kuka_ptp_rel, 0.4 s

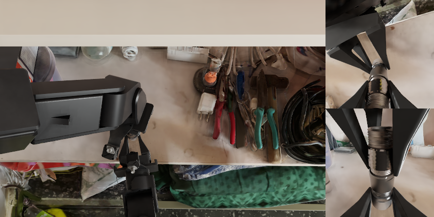R joints -8 3 30 -70 -11 -17 -16, 495 -62 45, 98 17 0, 17 -98 -1, 26. L joints 83 9 -126 55 -46 -38 47, 501 -63 93, 2 1 -100, 28 96 1, 26. Camera 241 -154 728, 44 2 -90, 1 -100 -2

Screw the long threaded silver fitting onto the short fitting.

R: PTP_REL {A1 -0.02, A2 0.00, A3 0.05, A4 -0.02, A5 0.03, A6 -0.04, A7 -0.07}
R: GRIP(0.0)
L: PTP_REL {A1 -0.44, A2 -0.34, A3 1.34, A4 -0.41, A5 -1.12, A6 -0.58, A7 0.79}
L: GRIP(14.2)
